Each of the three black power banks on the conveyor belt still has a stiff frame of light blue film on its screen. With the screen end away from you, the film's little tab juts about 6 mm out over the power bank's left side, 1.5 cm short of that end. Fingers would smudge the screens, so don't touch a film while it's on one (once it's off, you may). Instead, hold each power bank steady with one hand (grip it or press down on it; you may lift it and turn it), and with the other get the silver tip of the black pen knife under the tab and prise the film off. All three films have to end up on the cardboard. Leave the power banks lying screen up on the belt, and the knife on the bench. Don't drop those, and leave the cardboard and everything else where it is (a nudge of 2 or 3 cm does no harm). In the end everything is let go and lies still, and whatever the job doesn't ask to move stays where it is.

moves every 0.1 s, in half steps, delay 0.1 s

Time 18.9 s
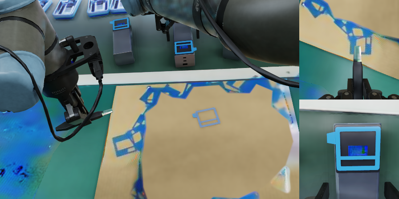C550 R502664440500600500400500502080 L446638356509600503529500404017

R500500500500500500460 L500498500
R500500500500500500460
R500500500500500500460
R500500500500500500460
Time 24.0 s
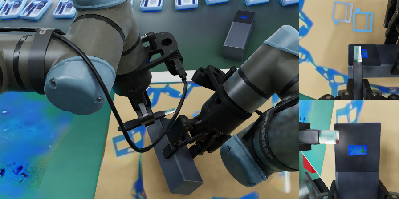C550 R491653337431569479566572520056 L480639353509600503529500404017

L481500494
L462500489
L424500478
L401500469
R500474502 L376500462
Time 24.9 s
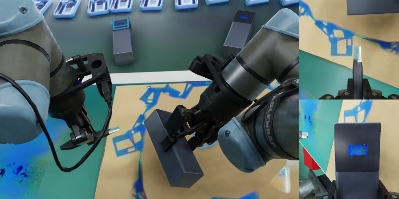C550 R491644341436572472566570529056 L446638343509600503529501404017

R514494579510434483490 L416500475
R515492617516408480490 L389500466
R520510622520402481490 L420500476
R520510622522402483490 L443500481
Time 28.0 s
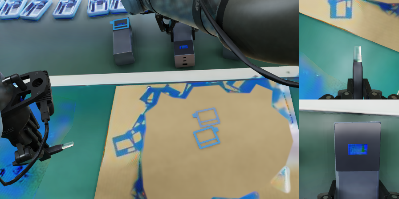C550 R502664440500600500400500502056 L427638337509600503529500404017

hold
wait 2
R500500500500500500524
R500500500500500500524
R500500500500500500524
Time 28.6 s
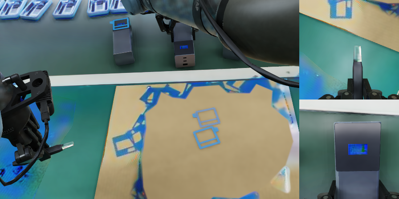C550 R502664440500600500400500502060 L427638337509600503529500404017

R500500500500500500519
R500476500500500500507
R500452500
R490416501502518500500
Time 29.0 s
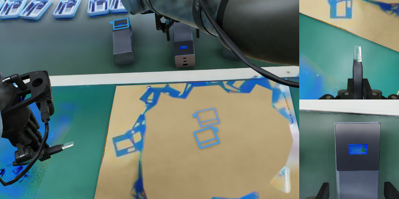C550 R502661440500600499400500502080 L427638337509600503529500404017

R480398503504536499500
R456422506508578501500
R438454506508606503500
R426486508511630507500
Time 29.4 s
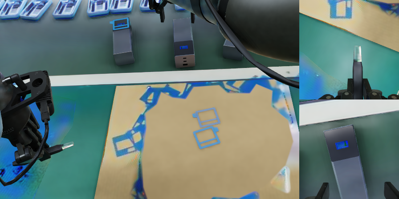C550 R497647441500600503409498542080 L427638337509600503529500404017

R426496508509630509500
R428502507509630511500
R426500508510630513500
R426502508508630515500
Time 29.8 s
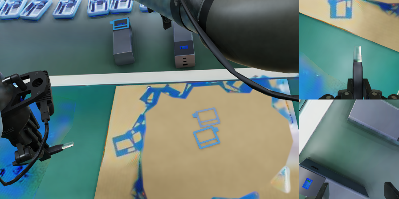C550 R484646442499599510469490595080 L427638337509600503529500404017

R426502508508630517500
R426502508509630519505
R426500506509630521505
R426502508507628523506
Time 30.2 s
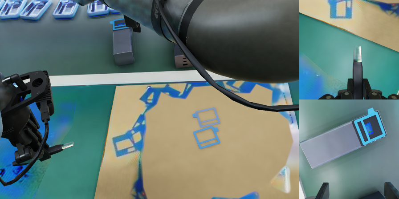C550 R471646444499599517550486586084 L427638337509600503529500404017

R426502508507628525500
R432510507507616525500
R438516504507606523500
R458528503504570518500
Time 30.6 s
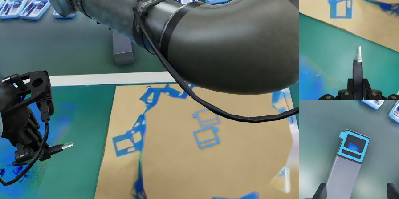C550 R459647445498597523596496528086 L427638337509600503529500404017

R472538502501544510500
R488528500501516504500
R494516497500506502500
hold
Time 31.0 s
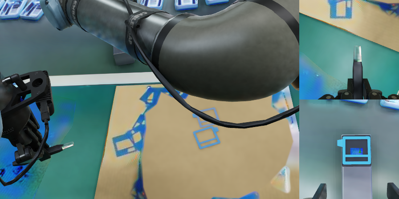C550 R456652446498597524600500508086 L427638337509600503529500404017

hold
R498494500
R498494500
R498496500
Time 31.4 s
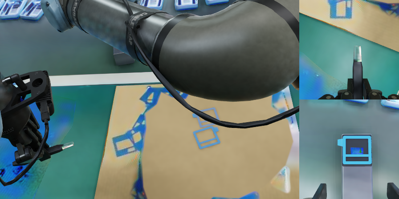C550 R456653446498597524600500509086 L427638337509600503529500404017

hold
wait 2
R502518498500502500495
R506536497500502500495
R506552497500502498494
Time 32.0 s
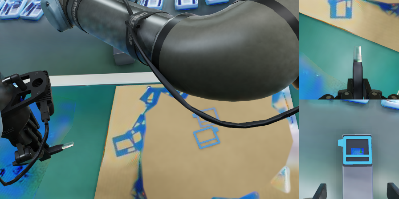C550 R456654445498597524600500508081 L427638337509600503529500404017

R504556497
R504554499
R502548498
R502532500
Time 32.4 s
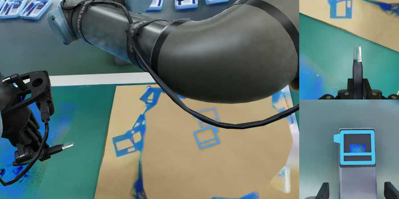C550 R456662445498597525600500508080 L427638337509600503529500404017

R502520498
R502510498
R502510498
R502508500
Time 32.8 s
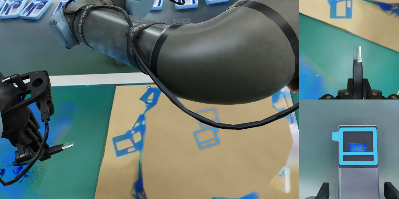C550 R456663445498597524600500508080 L427638337509600503529500404017

R502508500
R502506500
R500504500
hold
hold
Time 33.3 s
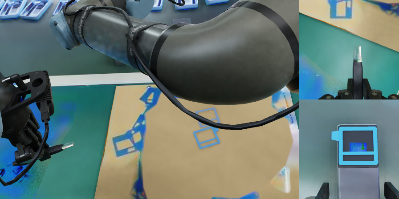C550 R457664445499597524600499508080 L427638337509600503529500404017

hold
hold
R500498500500500500460
R500498500500500500460
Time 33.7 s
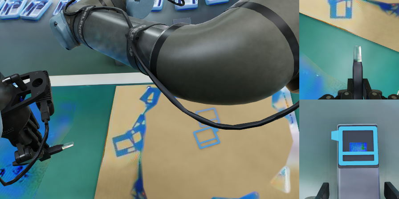C550 R457664445499597524600499508080 L427638337509600503529500404017

R500500500500500500460
R500498500500500502460
R500498500500500502460
R500498500500500502460
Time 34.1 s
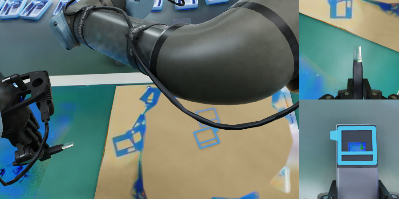C550 R457664445498597524600500508056 L427638337509600503529500404017

R500478500500500500460
R500454500
R503420479499498506490
R507396459500498512490
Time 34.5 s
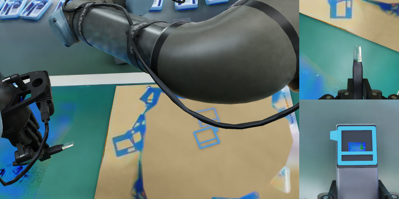C550 R457659445498597524600500508056 L427638337509600503529500404017

R515418413499494524490
R522450388498492531490
R527484363497490537490
R525484366497490537490
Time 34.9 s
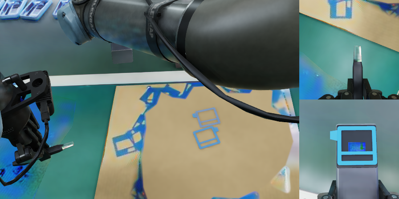C550 R460649426480596521598517513056 L427638337509600503529500404017

R525490364495490537490
R525490366495490537490
R525490366495492537490
R527490365495492537490
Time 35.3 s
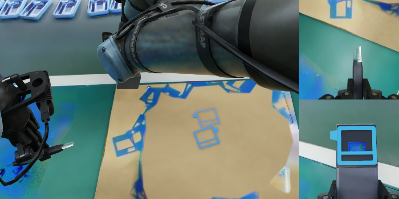C550 R464649400458589516590540517056 L427638337509600503529500404017

R525490364493492537490 L509506521
R527492363493490537490 L518510542
R525492366493490537490 L535518580
R525492368493490535490 L543520601
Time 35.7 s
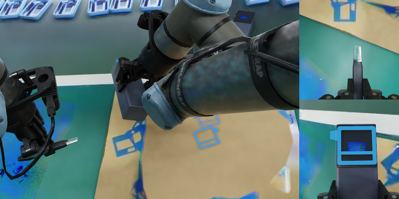C550 R468648376438578508577560520056 L430640343509600503529500404017

R521504386491494527490 L552524608
R518514405495496521490 L553520598
R512528436497498510490 L554514572
R508534451499498506490 L553508552
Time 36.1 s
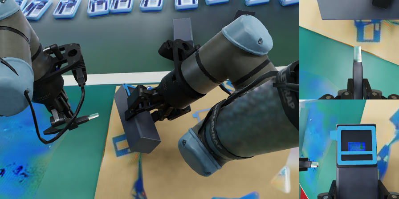C550 R472650357427568503567571520056 L440644361509600503529500404017

R503522477 L550504530
R503510490 L548502524
L530500512
L513500506
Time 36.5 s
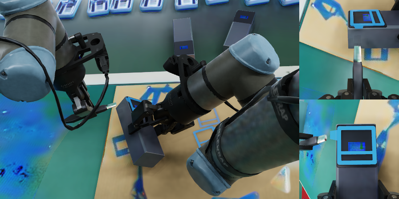C550 R472653354426568503567572520056 L448644366509600503529500404017

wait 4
L508500501
L516504502
L521502503
L517500504
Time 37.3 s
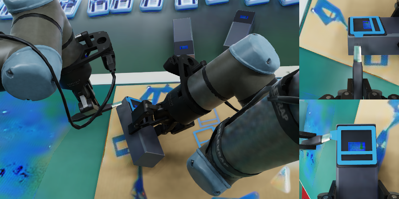C550 R472653354426568503567572520056 L450645366509600503529500404017

L515494504
L512492502
L542472515
L572456523
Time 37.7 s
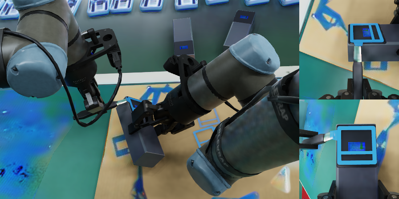C550 R472653354426568503567572520056 L453643367509600503529500404017

L561464520
L527486507
hold
hold
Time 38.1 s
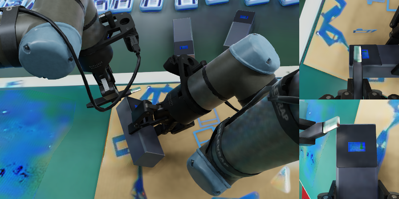C550 R472653354426568503567572520056 L461638370509600503529500404017

hold
hold
R517500506
R534500512
R546500516
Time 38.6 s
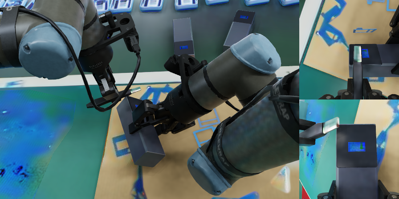C550 R475653355426567503567572520056 L461638370509600503529500404017

R546500514
R529500508
R512502502
hold
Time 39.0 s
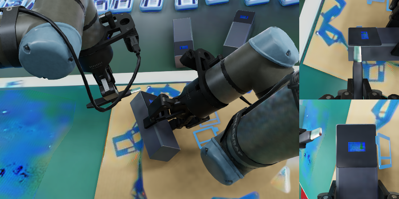C550 R481653357426567503567572520056 L461638370509600503529500404017

hold
hold
hold
hold
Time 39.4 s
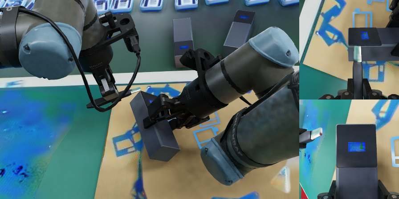C550 R481653357426567503567572520056 L461638370509600503529500404017

hold
hold
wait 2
L475500493
L452502488
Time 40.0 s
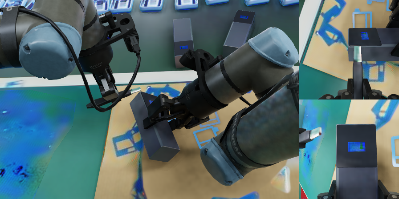C550 R481653357426567503567572520056 L461639369509600503529500404017

R500474502 L410506488
R500450502 L390512492
R489440540503502490490 L368524505
R478450578508504481490 L365532520
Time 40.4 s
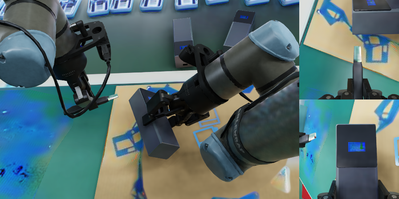C550 R481647358427569503568571519056 L442641368509600503529500404017

R465474620510508470490 L365540530
R463490632510508468490 L365542532
R460504642510510466490 L365544532
R462506642509510464490 L365542532
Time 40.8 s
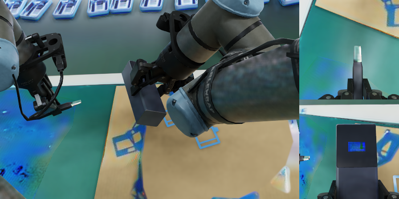C550 R474644381442581511581555519056 L418649373509600503529500404017

R462508640507510465490 L392560526
R462508640507510465490 L420574521
R462508640506508465490 L461570511
R462508640507508463490 L482556504
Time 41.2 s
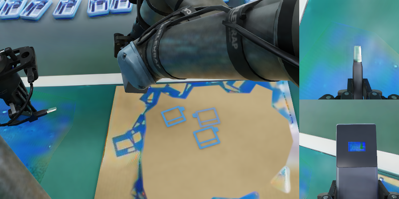C550 R467646406463591518592535516056 L402661376509600503529500404017

R462506640505510463490 L498534500
R462506638506510465490 L500526500
R463514634504510465490 L500510500
R465522632504508465490 L500506502
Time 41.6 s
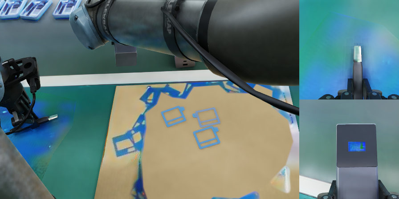C550 R460647432485596522599513511056 L402666376509600503529500404017

R474554596503506473490
R484576563502504484490
R495576521501502494490
R496554513
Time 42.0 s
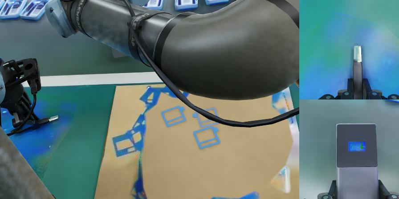C550 R457659445498597524600500508056 L402666376509600503529500404017

R500532502
R502528500
R502514500
R502506500
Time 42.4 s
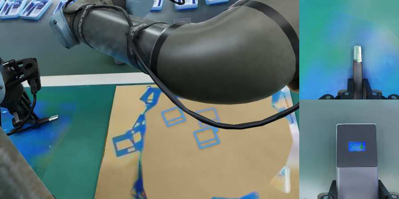C550 R457664445498597524600500508056 L402666377509600503529500404017

hold
hold
hold
R500498502500500500524 L500498500500500500528
R500498502500500500524 L500498500500500500528
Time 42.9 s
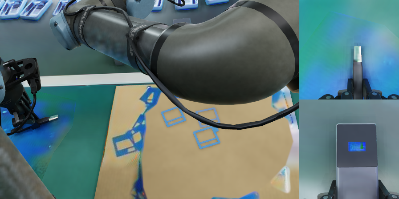C550 R456664445498597524600500508056 L402666377509600503529500404017

R500498502500500500524 L500498500500500500528
R502500500498500500519 L500498498500500500516
R502476500498500500507 L500478498
R502450500 L500458498
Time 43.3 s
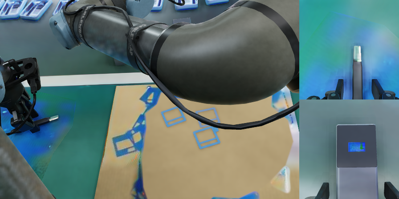C550 R456663445498597524600500508079 L402665376509600503529500404045

R511406492 L493422495
R522374485 L488402487
R544366470502500500506 L477394475
R561382458502500500506 L471402465
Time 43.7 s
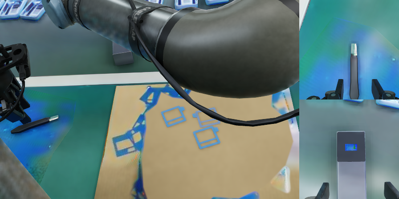C550 R460644443498597524600500508080 L400649374509600503529500404045

R557412460500500500507 L472426467
R542436470 L479444475
R518470486 L488474487
R509486493 L493488495
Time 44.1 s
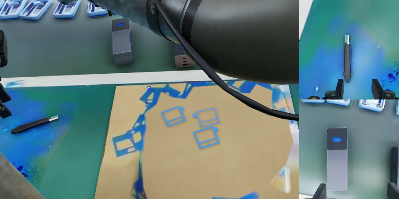C550 R468632437498597524600500508087 L396638370509600503529500404045

hold
hold
hold
hold
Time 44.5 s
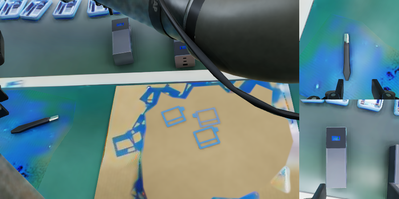C550 R468632437498597524600500508087 L396638370509600503529500404045

hold
hold
hold
hold
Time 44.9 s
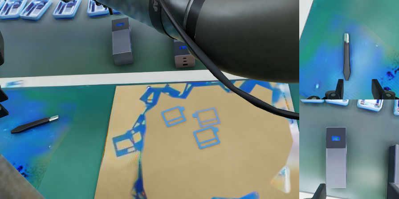C550 R468631437498597524600500508087 L396638370509600503529500404045

hold
hold
hold
hold
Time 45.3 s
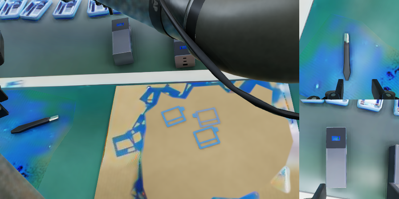C550 R468631437498597524600500508087 L396638370509600503529500404045

done
